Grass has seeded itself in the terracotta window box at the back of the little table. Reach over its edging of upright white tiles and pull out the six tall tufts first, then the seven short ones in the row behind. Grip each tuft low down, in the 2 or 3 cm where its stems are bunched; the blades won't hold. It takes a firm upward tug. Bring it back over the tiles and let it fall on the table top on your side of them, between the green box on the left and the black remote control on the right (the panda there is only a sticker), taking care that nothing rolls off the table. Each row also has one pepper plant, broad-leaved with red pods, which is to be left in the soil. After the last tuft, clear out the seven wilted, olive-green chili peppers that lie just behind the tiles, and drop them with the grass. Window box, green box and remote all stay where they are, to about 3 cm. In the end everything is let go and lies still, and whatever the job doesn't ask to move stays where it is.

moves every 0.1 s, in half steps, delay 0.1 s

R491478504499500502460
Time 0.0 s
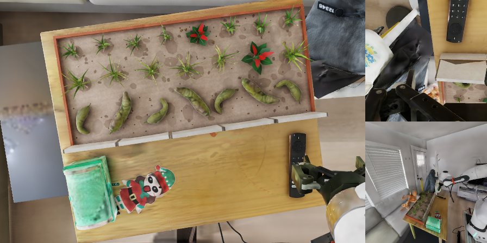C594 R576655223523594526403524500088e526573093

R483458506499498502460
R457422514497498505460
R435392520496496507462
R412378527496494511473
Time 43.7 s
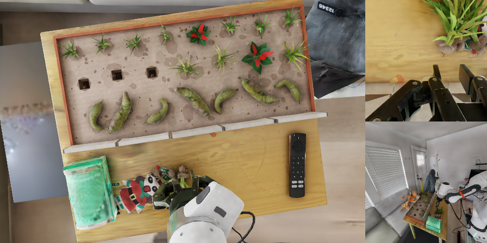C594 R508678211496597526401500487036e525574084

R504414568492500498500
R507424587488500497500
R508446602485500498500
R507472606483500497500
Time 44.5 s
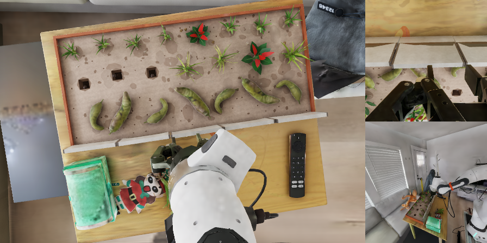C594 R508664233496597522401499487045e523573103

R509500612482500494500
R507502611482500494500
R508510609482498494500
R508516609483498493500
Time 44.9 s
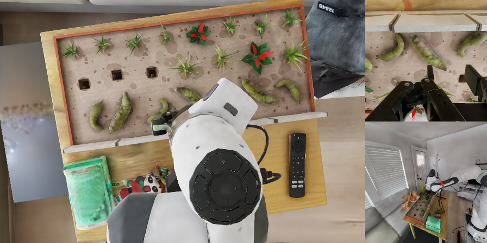C594 R509664248496599517401498487045e523575120

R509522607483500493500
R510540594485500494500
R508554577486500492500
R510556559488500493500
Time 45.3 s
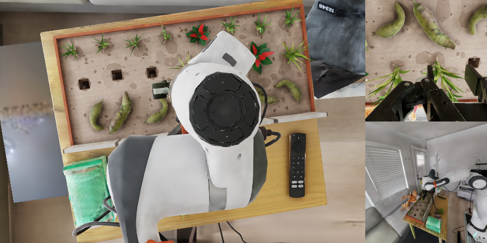C594 R509669261496599512401497487045e522580135

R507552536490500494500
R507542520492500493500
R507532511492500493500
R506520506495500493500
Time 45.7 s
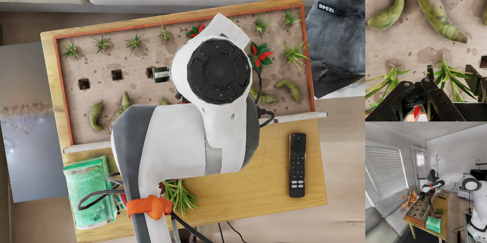C594 R509678267496600508401497487045e522585144

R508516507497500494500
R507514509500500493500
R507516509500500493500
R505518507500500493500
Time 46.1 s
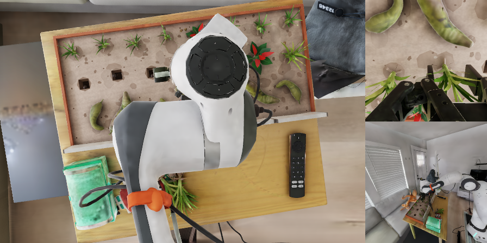C594 R509681266496600507401497487045e521586145

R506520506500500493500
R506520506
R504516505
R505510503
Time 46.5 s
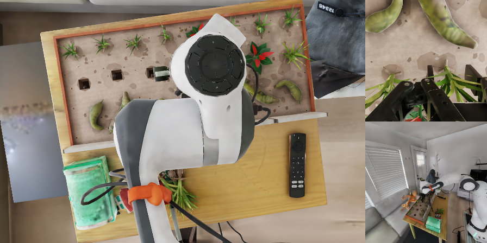C594 R509683267497600507401497487045e521587146

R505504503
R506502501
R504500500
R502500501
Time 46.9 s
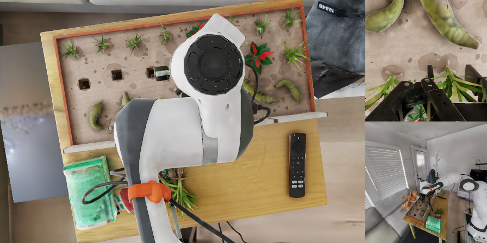C594 R510684267497600506401498487045e521587147

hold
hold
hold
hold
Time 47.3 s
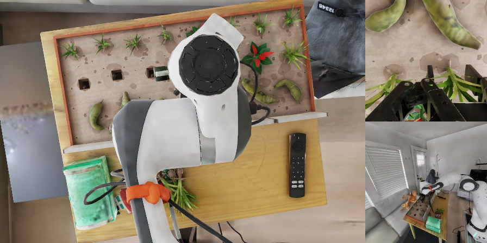C594 R510684267499600507401500486045e521587147

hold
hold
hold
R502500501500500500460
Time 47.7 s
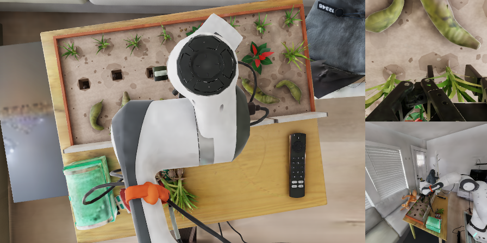C594 R510684267500600507401500487045e521587147

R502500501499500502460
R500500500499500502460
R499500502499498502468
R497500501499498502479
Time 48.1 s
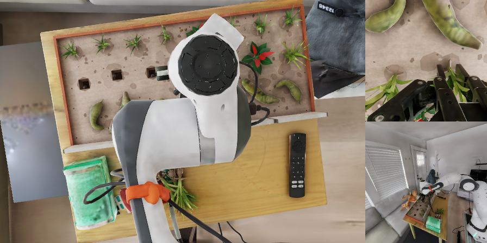C594 R510684267500600507401501487016e521587147

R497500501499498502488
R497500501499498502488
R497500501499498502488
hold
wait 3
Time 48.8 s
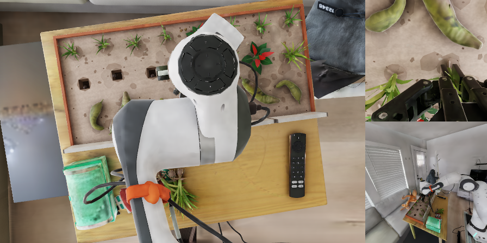C594 R510684267500600507401501487011e521587147

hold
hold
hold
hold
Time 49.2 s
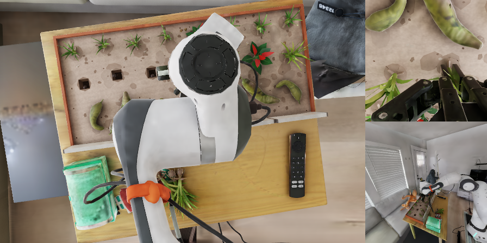C594 R510684267499600507401500486011e521587147

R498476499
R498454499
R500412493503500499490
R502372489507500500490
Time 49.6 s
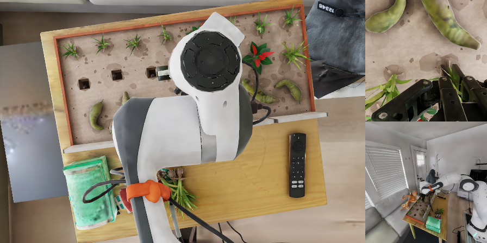C594 R510683267499600505401499487011e521587147

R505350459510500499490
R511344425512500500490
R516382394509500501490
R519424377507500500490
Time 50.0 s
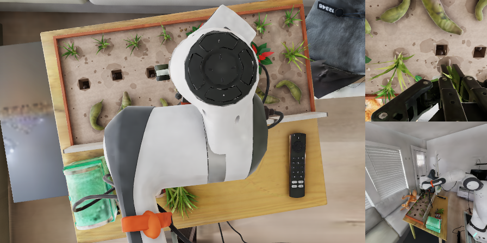C594 R510664266498599510401499486011e522583140

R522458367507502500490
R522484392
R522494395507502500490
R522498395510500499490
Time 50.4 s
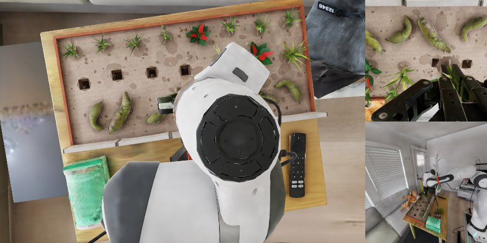C594 R511655252497599511401499487011e523577125

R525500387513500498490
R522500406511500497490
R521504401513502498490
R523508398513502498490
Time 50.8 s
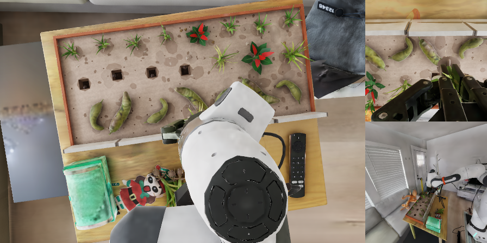C594 R512655241497599513401499486011e523574113

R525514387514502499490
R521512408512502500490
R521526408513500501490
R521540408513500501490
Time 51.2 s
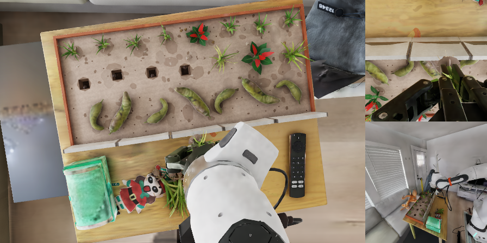C594 R514655230497599516401499487011e524573100

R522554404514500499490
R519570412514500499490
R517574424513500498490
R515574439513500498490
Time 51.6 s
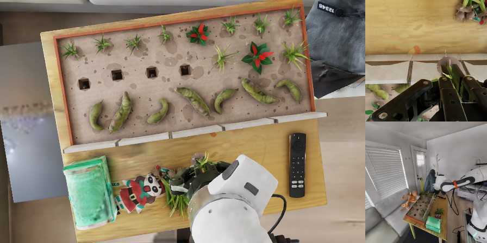C594 R515662220496598519401499486011e525573090

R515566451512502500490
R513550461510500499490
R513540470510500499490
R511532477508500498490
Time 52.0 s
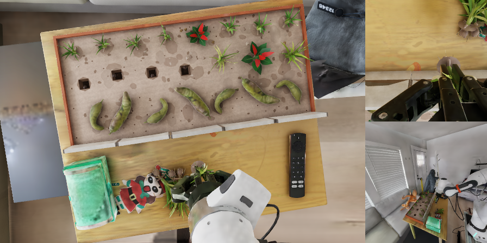C594 R516671215496598521401499487011e525574086

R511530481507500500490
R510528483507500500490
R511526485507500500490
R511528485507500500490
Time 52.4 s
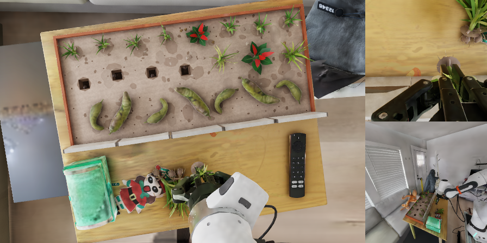C594 R516675214496597522401499487011e525574086

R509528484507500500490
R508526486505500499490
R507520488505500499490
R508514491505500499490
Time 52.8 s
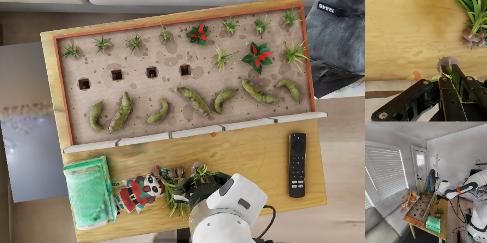C594 R516677213496597523401499487011e525574086

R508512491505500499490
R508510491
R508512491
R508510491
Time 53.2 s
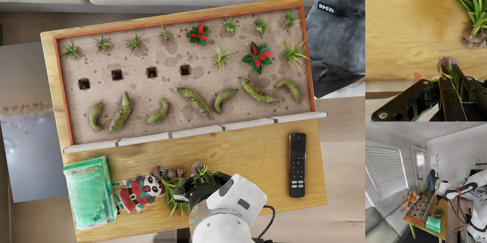C594 R516677213496597524401499487011e525574086

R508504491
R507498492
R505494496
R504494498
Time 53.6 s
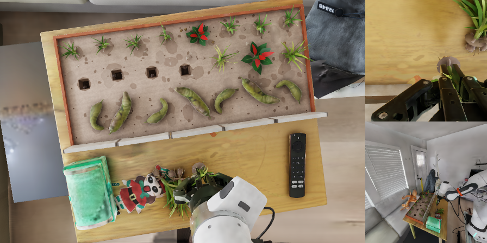C594 R517679212496597525401499487011e525574085

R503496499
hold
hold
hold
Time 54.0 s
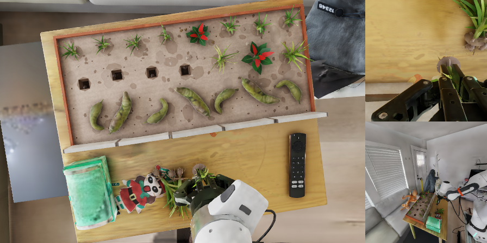C594 R517678212496596526401499487011e525574084

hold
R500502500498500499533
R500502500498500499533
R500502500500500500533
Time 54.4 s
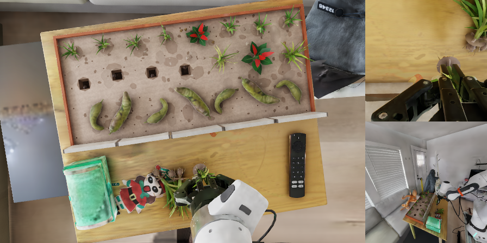C594 R517678212496596526401500487016e525574083

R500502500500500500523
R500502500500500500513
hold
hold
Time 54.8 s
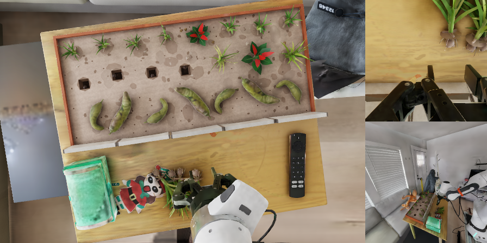C594 R517679212497597526401500486045e525574083

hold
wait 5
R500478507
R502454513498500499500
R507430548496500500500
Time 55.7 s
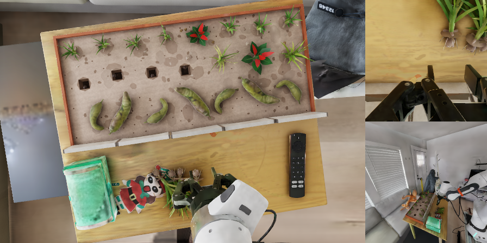C594 R517678212497596526401500486045e525574084

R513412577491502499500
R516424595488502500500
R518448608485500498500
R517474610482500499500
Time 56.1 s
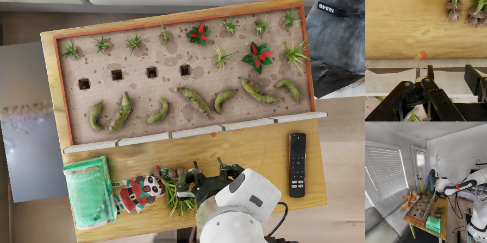C594 R519666221497596526401500487045e525574088

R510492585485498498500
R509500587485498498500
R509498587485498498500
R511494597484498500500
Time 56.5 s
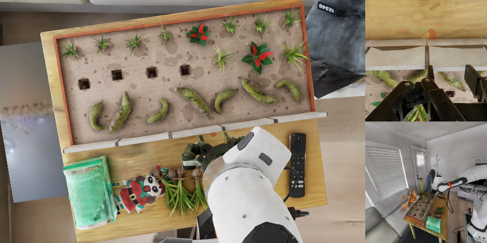C594 R522665233498598522401501488045e525573102

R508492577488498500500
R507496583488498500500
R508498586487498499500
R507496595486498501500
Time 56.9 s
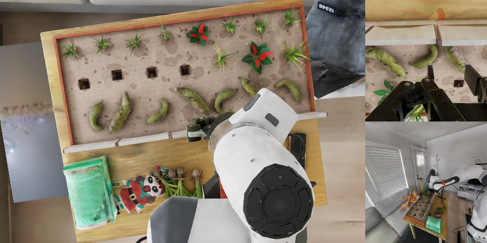C594 R524665243499598519401501488045e525574114

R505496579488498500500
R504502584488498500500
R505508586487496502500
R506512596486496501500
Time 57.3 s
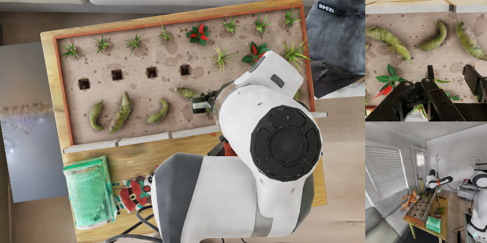C594 R526665256499599515401501488045e525577128

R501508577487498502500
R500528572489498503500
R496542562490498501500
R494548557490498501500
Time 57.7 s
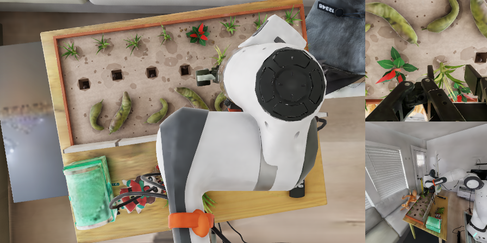C594 R529669266500599511401502488045e525583140

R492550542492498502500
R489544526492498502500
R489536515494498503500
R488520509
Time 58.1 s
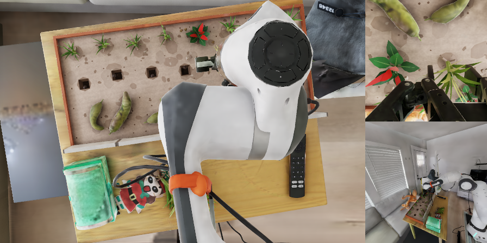C594 R529678271501600508401502488045e525588148

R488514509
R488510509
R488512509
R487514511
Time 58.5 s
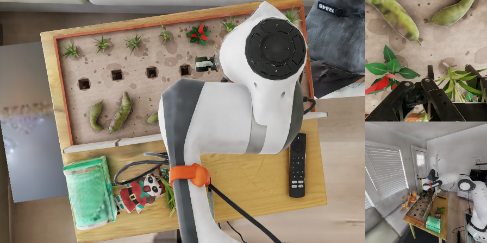C594 R530681271501600506401501488045e525589149

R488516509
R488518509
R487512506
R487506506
